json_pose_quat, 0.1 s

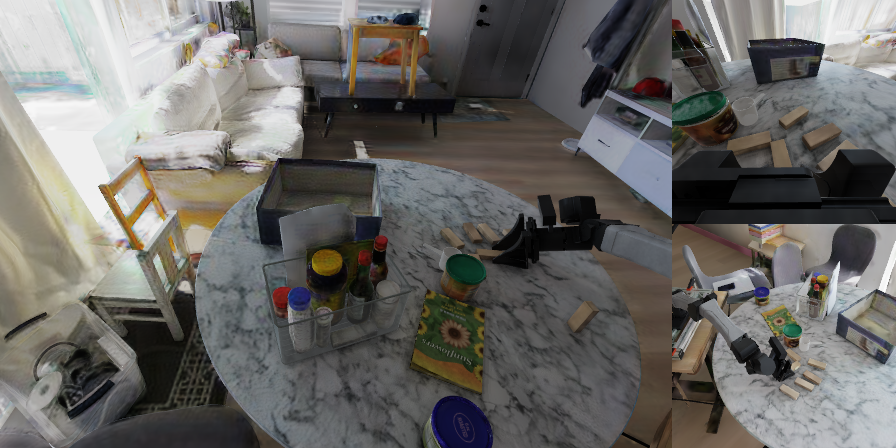R 567 -282 10, 79 48 -38, 52 -85 -1, 48. Camera 370 455 587, 59 -51 -62, -63 -78 5
{"arm": {"position": [0.567, -0.282, 0.010], "rotation": [0.154, -0.800, -0.221, -0.536], "gripper": 0.048}}

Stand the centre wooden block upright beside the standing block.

{"arm": {"position": [0.568, -0.282, 0.014], "rotation": [0.151, -0.798, -0.224, -0.539], "gripper": 0.044}}
